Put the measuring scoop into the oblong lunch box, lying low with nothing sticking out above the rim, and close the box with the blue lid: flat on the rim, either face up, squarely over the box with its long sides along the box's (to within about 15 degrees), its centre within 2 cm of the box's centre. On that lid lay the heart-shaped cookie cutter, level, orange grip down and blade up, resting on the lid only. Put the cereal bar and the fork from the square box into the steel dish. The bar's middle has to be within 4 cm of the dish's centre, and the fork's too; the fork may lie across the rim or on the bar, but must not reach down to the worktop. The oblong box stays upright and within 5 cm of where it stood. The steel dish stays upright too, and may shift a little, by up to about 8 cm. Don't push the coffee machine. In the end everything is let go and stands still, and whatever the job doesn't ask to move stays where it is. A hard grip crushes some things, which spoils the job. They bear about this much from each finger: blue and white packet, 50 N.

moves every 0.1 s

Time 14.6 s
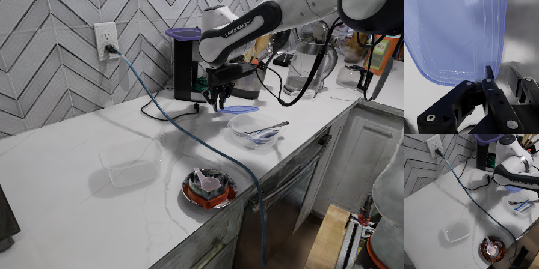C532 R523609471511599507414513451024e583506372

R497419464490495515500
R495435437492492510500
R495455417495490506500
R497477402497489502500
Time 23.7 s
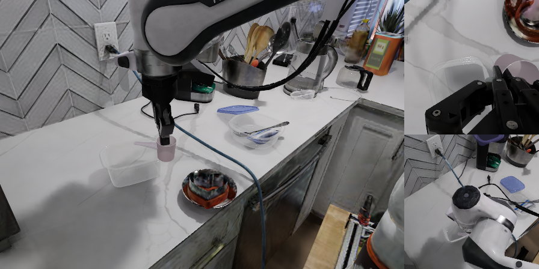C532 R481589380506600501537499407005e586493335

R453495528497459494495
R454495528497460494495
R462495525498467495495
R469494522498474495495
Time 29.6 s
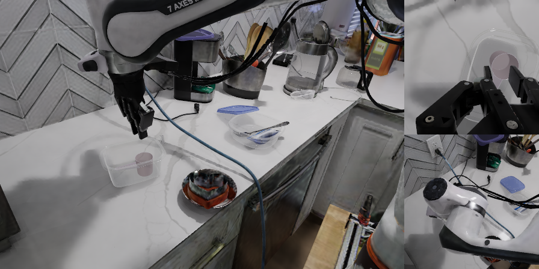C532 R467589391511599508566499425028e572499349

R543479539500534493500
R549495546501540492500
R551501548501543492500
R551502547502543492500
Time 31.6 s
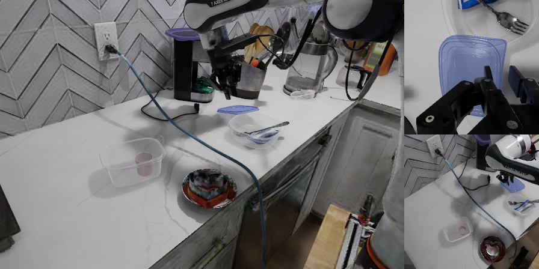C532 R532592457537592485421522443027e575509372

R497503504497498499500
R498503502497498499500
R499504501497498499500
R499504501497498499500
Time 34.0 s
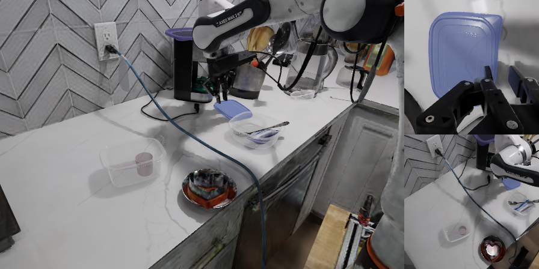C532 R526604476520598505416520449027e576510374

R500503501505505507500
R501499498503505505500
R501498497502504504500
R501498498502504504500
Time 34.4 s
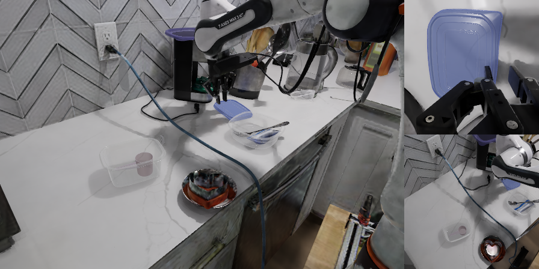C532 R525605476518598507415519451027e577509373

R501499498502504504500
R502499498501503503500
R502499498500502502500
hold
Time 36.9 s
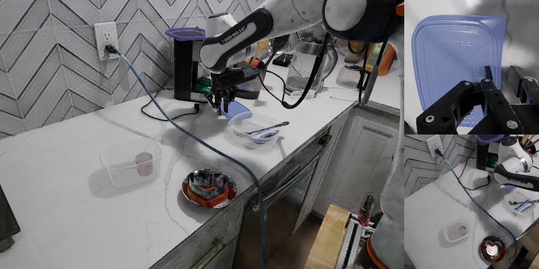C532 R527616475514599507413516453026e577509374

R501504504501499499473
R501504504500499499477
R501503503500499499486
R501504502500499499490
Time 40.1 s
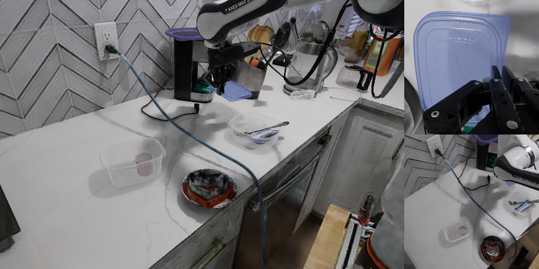C532 R522591465514598512422518440010e582501362

R490443405497480500490
R484456404497474500490
R478466405497467500490
R471479406497463500490
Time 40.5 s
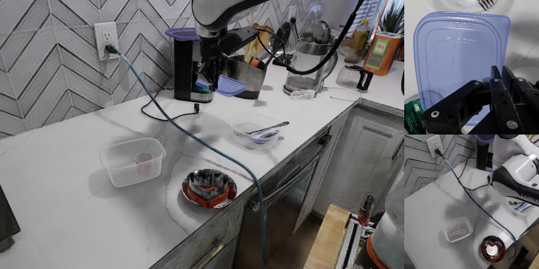C532 R513580441511598515442518421010e588494346

R467488408497462501490
R464493412498461501490
R461495416498461502490
R460495418498461502490
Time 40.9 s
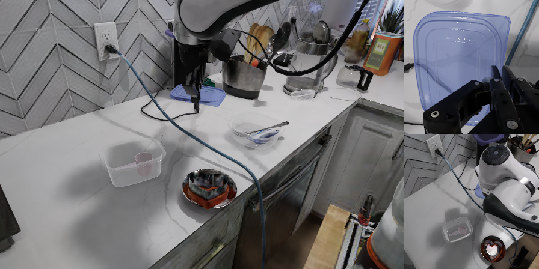C532 R501580420508598516472517405010e590492338

R459495420498461503490
R459494421499461503490
R459494422499461503490
R460496424499460503490
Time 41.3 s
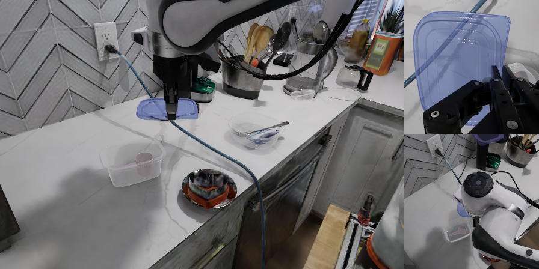C532 R484582395500599516517516403010e590491333

R460498426498460503490
R467512439498471502490
R472526451498482502490
R480531468498491502490
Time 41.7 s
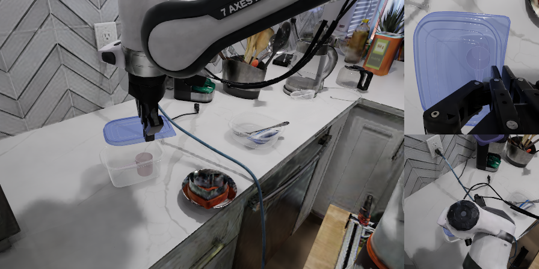C532 R473587377495599514543515411010e588492333

R486530480499495501490
R493516490
R496502495
R498493495
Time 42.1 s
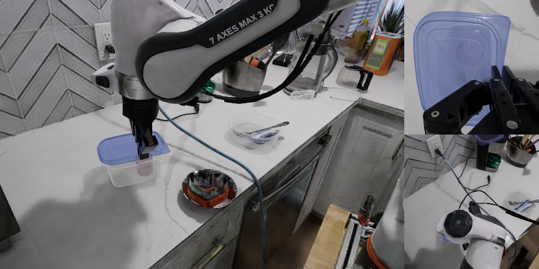C532 R471596374495599512546513412010e584493335

R499489495
R500488495
R500488495
R501489496
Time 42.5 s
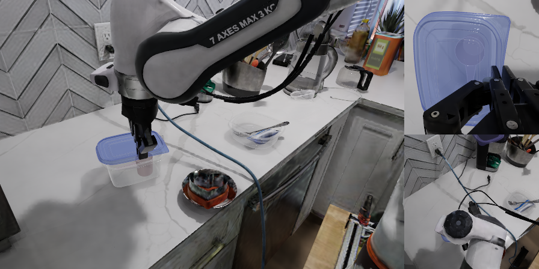C532 R470595374494599513546514412010e584493335

R501490497
R502494498
R503498499
R504502499
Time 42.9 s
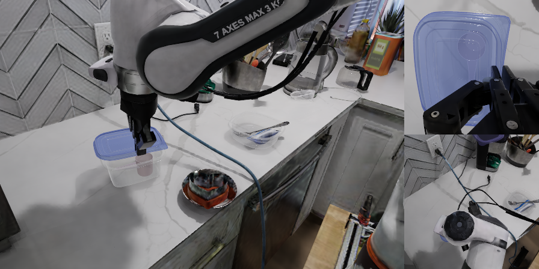C532 R470592374493599514546516413010e585492334

R504503499
R503503499
R502501499
hold
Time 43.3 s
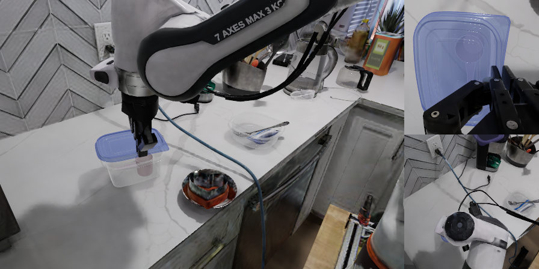C532 R470593373494599514546515412010e585492334

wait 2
R502507500499498500490
R502514501499497499490
R502518501499496499490
R499519502500496500490
R496517503500496501490
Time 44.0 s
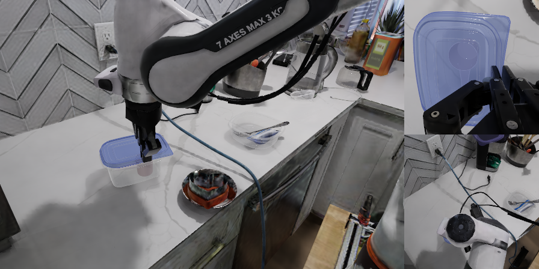C532 R473597373496599513546513412010e585492334

R493515504500496501490
R492513504500496501490
R491511505500496502490
R491509505500496502490
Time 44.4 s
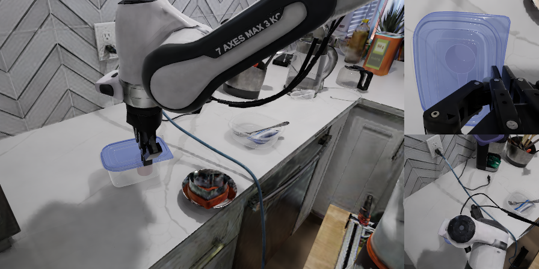C532 R473599372496599513546513412010e585493334

R492508505500496501490
R493508505500496501490
R493508505500496501490
R493508505500496501514
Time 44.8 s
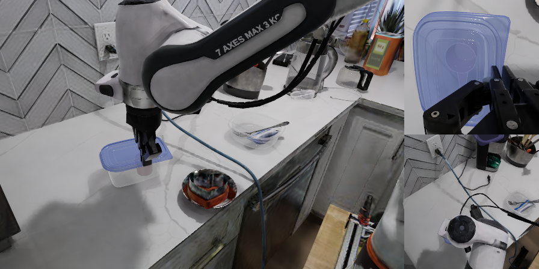C532 R472599373495599513547514413010e585493334

R494507504500497501509
R496505504500498501509
R497504503
R498503502
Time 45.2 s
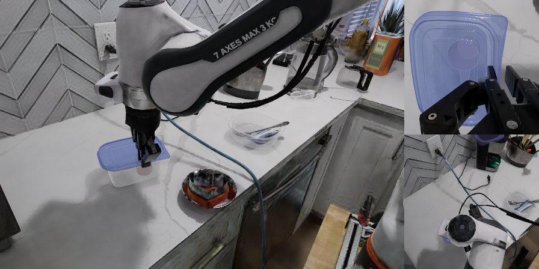C532 R471600374494599513549514414019e584493335

R499503501
hold
hold
R500490500
R500479500
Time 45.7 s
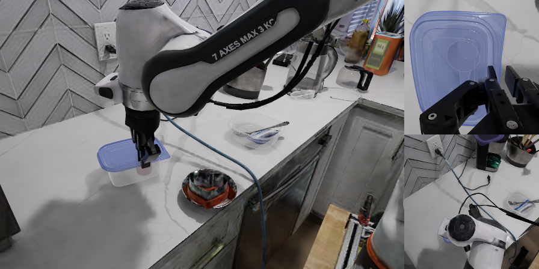C532 R471600374493599513549514414019e584493335

R512468496497499499508
R525458492494497499508
R551463483488494498506
R572470476484491498500
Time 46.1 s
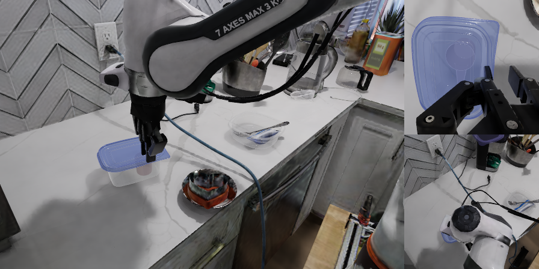C532 R476595373494600505553507416027e588492333

R589481470481488499500
R597488467480487499500
R593490466481488500500
R584491465482489501500
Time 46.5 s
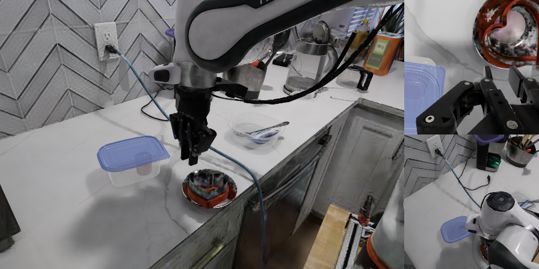C532 R501594368498599485563490423028e603490325

R565490467486491502500
R550490470488493502500
R531489475492495502500
R517489479495497502500
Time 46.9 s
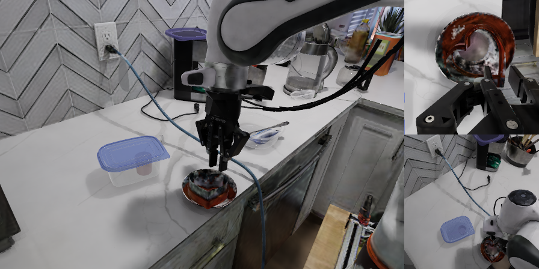C532 R514594364499597476568483428028e612491321

R508489482496498502500
R505489484497499502500
R504488485497499502500
R504488486497499502500
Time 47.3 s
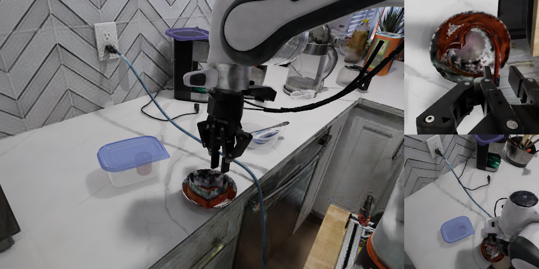C532 R515594362499597475568482429028e614491320

R504489488
R504492492
R503496496
hold
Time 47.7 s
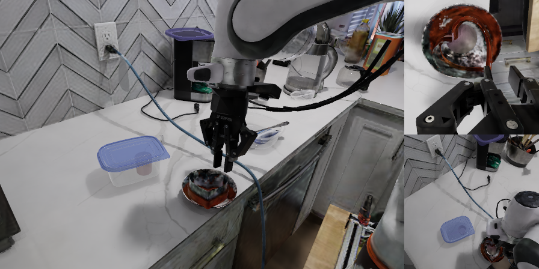C532 R516591359498596474569483430028e617491318

hold
R499502501
R498502501
R498501501
R498501502
R498501502
R498501502
R498501501
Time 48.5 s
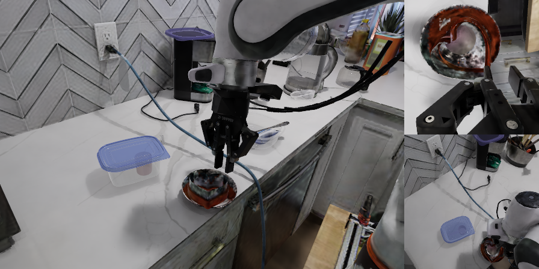C532 R517591359498596473569482430028e617492318

R498501502
R497500502
R497499502
R497499502
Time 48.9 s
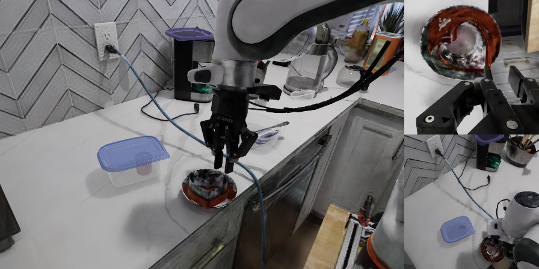C532 R516591359498596473569482430028e617491318

R498499501
hold
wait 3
R500511500500499500500
R500521499500497500500
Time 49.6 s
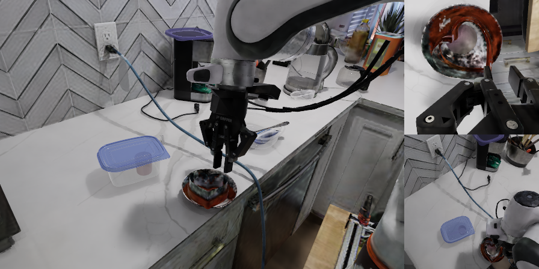C532 R516592359498596473570482431028e616491319

R500531497500496500500
R500538495500496500500
R500534493
R500529492
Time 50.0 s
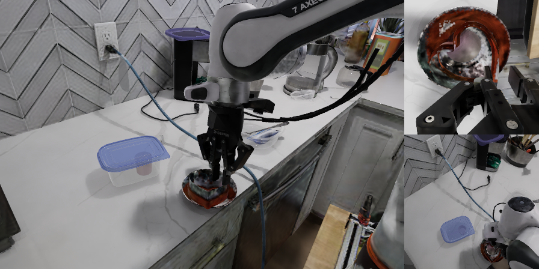C532 R516601359500596472572481433028e612491322

R500520493
R500515494
R501510495
R501508495
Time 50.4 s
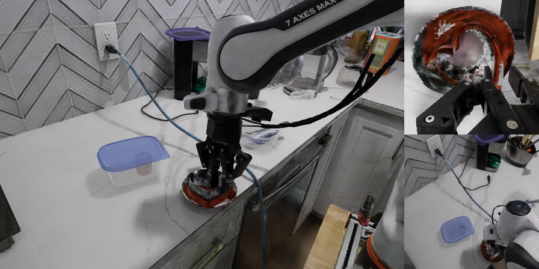C532 R516605358500596472572480433028e611490323

R501506496
R501505496
R501505497
R501504497
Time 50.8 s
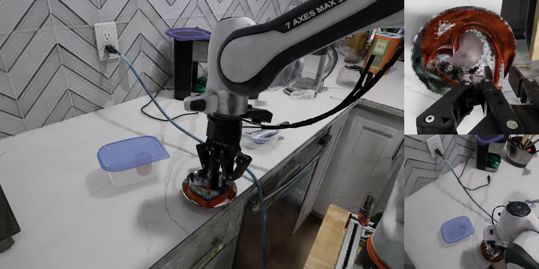C532 R516606358500596472572481433028e610490323

R501503497501500501473
R501502498501500500473
R501500499501500500476
R501499500501500500485
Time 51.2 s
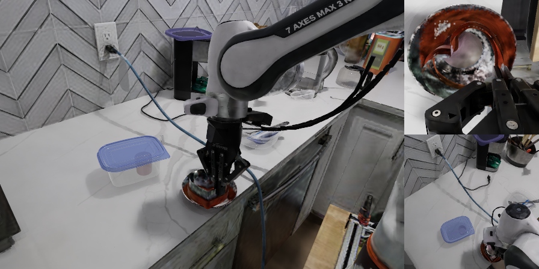C532 R515607357500596473572481434004e610490323

R501498500500500500495
R501498501
R501498501
R501498500
R501498500
R502498500
R502499500
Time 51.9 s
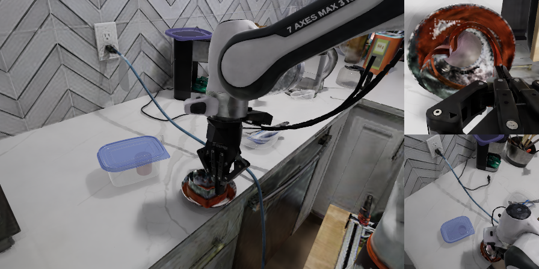C532 R515606357499596473573482434003e611490322

hold
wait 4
R501489501
R501479501
R500465502511500500498
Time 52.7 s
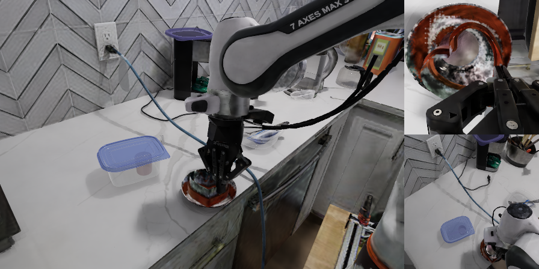C532 R516605357500596473573482434003e612490322

R499454504522501500498
R500442503525501499498
R502434500524501499498
R485446507516512498498
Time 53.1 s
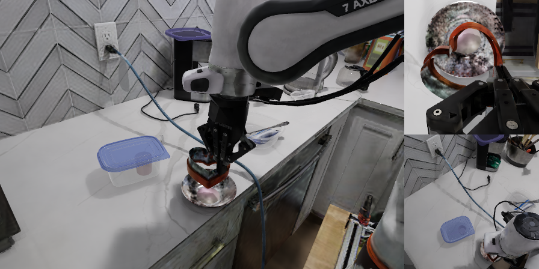C532 R515588357499600494573497432003e621493313

R467461515510522498498
R445484523504532497498
R429501529501538496498
R416512531499542496498
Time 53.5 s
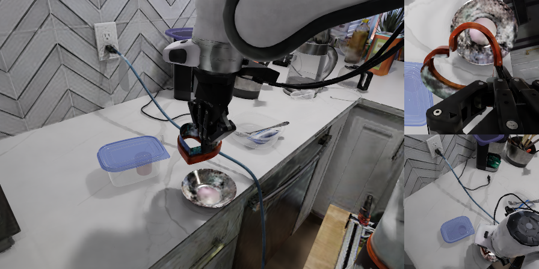C532 R504580361498600501548502412003e615492314

R407516532498543497498
R403517532498543498498
R402516531498543498498
R408515528499540499498
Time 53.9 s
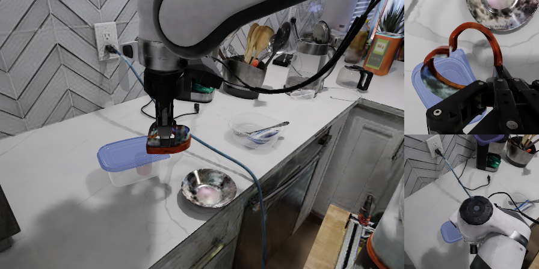C532 R481583369500600501507501400003e593491328

R414514525499537500498
R431512520499529500498
R446510515499523499498
R464508509499514499498
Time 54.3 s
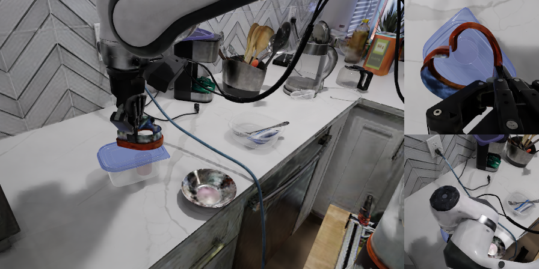C532 R464585376498600500478500402003e579495340

R478506504499508498498
R486505500500505498498
R491505499500503498498
R493505498500502498498
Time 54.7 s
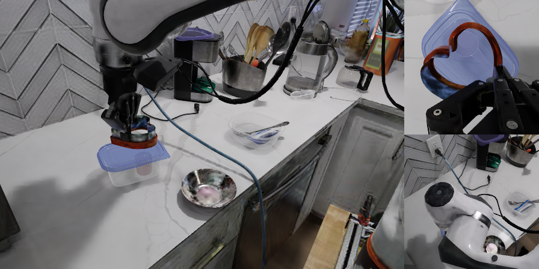C532 R461585376498600500474499403003e576496342

R494506498500502497498
R494507499
R495506500
R496504501
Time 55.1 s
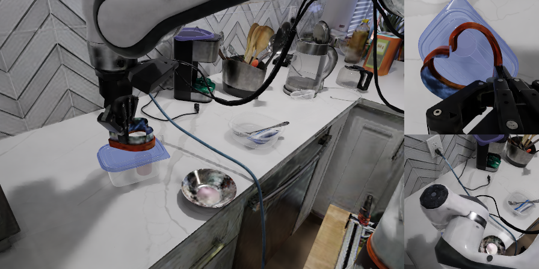C532 R460587376500600500473500404003e574498344

R499501501
hold
R502497500
R502498499
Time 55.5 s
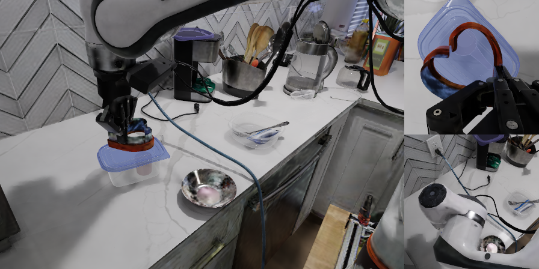C532 R459587376501600499473499404003e573498344

R502499499
R502499499
R502499499
R502499500
R503499500
R503499500
R503506501499497501498
R503514502497494501498
R503519503497493501498
R501521504496494502498
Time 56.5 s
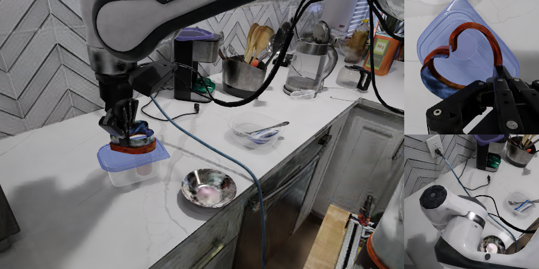C532 R461589376502600499476499403003e573498344

R497519504497496503498
R495518504497497504498
R494515503497497504498
R494512503497498504498
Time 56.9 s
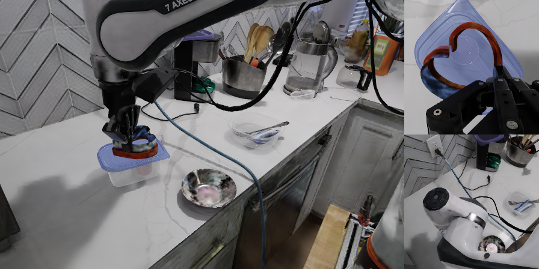C532 R461593376503600498477499403003e573498345

R493509503497498504498
R493507503497498504498
R493507503497498504498
R493506503497498504498
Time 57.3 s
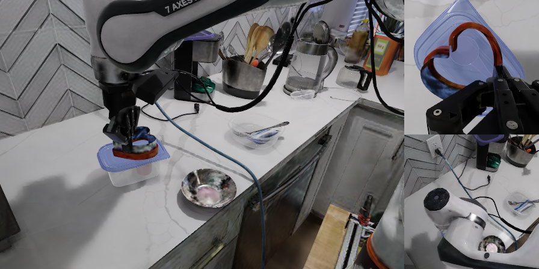C532 R461593376502600498477499403003e573498345

R493506503497498504518
R495506503498498503518
R497505502499499501515
R498503500499499500506
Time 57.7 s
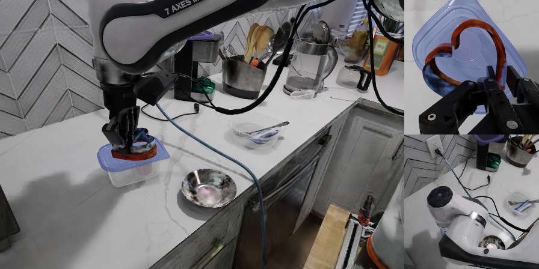C532 R460595377500600496479496402021e572499346

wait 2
R499498500
R499498500
R499498500
R499498500
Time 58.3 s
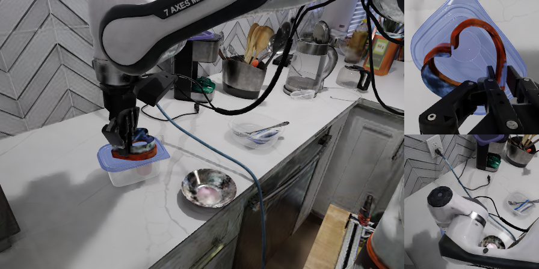C532 R460595377499600496479496402021e572499346

hold
hold
hold
R501489499500500500518
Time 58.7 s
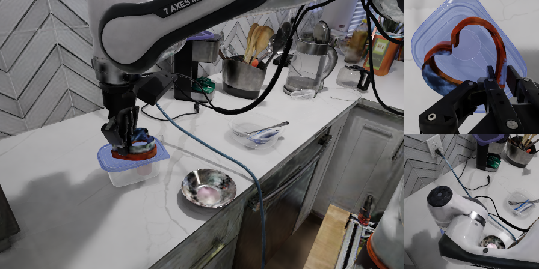C532 R459595377499600496479496402022e572499346

R501478499500500500518
R512468505500497499515
R525462510499494498506
R549471524498487498500
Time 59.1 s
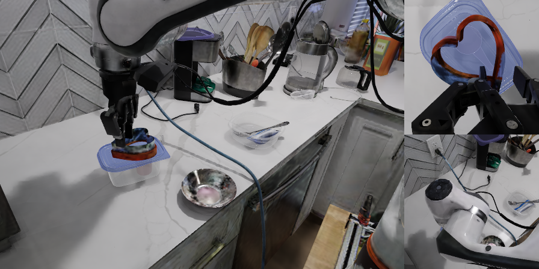C532 R461587379499600495484495401039e574498345

R569483536497482498500
R584495544497478498500
R593502545497476498500
R595505542497475498500
